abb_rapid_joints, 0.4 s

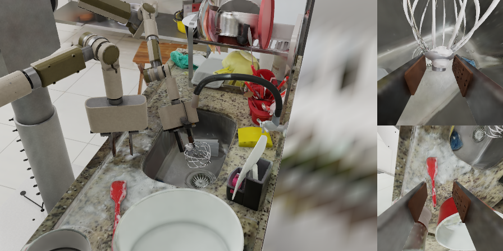R joints 6 61 -92 -85 -93 129, 498 -226 198, 0 0 -100, 91 42 0, 40. L joints 34 60 -87 -46 34 -38, 576 101 -48, 43 -49 -76, -60 -78 17, 42. Camera 921 -913 912, -25 74 -62, 95 32 0
T_ROB_R: MoveAbsJ [6.0,61.3,-92.3,-84.5,-92.7,128.9], vmax, fine, tool0;
T_ROB_R: g_MoveTo 40.2;
T_ROB_L: MoveAbsJ [33.7,60.1,-87.1,-45.5,33.7,-37.5], vmax, fine, tool0;
T_ROB_L: g_MoveTo 41.5;

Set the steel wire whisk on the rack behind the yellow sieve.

T_ROB_R: MoveAbsJ [5.9,61.5,-92.3,-84.5,-92.4,129.0], vmax, fine, tool0;
T_ROB_L: MoveAbsJ [29.8,55.0,-97.4,-41.9,46.5,-59.5], vmax, fine, tool0;
T_ROB_L: g_MoveTo 0.0;
